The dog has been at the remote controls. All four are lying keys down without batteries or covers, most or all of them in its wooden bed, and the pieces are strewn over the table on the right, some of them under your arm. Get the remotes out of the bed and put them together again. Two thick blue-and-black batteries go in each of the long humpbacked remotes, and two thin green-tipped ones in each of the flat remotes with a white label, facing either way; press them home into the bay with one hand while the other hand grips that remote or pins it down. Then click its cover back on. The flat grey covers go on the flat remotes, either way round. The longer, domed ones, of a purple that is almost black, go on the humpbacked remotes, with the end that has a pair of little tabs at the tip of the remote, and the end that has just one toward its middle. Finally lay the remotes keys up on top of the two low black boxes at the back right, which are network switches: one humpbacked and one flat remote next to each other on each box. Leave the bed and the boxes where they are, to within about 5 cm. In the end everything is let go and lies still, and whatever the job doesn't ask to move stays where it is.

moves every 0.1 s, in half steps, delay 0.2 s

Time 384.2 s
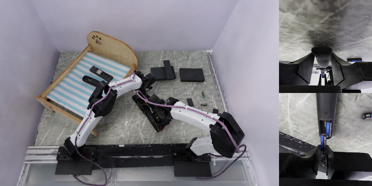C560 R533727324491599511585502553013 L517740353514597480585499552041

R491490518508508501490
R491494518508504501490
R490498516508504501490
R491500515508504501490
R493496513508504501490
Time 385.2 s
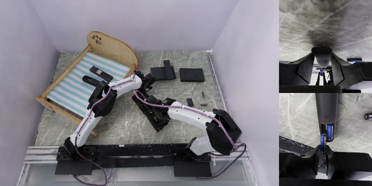C560 R532729324493599512588501547013 L517740353514597480585499552041

R496490508
R495490507
R495490507
R494490505
R494492505
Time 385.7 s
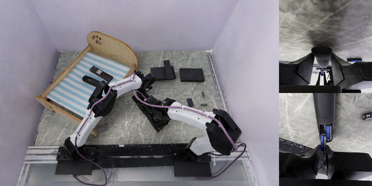C560 R532729324495599514588498547013 L517740353514597480585499552041

R494492505
R494492505
R495492504
R498496501
hold
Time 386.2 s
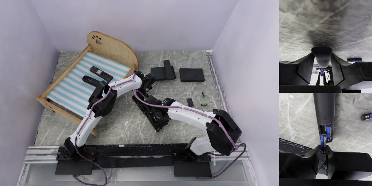C560 R531728325494599515588499547013 L517740353514597480585499552041

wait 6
R502512499
R502522499497496500490
R500528500
R501532502
R500534503
R501534504
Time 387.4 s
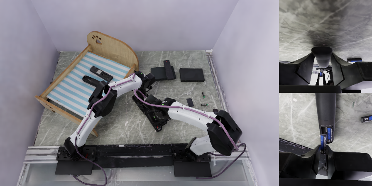C560 R530727326492598516588499547013 L517740353514597480585499552041

R496530508497498497490
R493526513500498500490
R493522516508498504490
R494522515515498509490
R496522511513498507490
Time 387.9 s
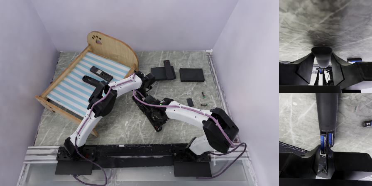C560 R529730327492598516588499548013 L517740353514597480585499552041

R499518506509500505490
R496512508507500505490
R498510507505500503490
R499510508505500503514
R498510507505500503506
